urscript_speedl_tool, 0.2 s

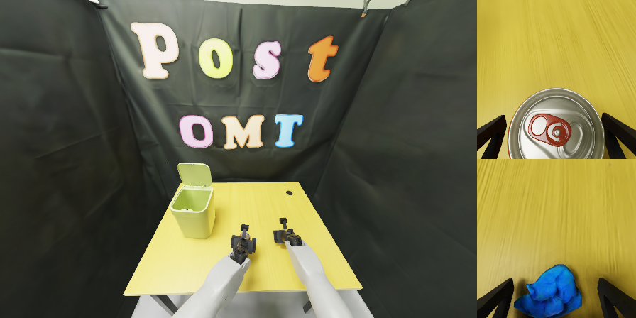R 282 872 500, -5 74 67, 100 -1 8, 80. L 40 816 434, 13 65 75, 98 1 -17, 90. Base. Camera 894, 0 52 86, 100 -1 0

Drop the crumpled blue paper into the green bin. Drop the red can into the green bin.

speedl(in_tool([0.001, -0.001, 0.000, 0.00, 0.00, 0.00]), a=5) # right
rq_move(43) # right
speedl(in_tool([0.000, 0.000, 0.000, 0.00, 0.00, 0.00]), a=5) # left
rq_move(15) # left
set_base([0.000, 0.000, 0.00])
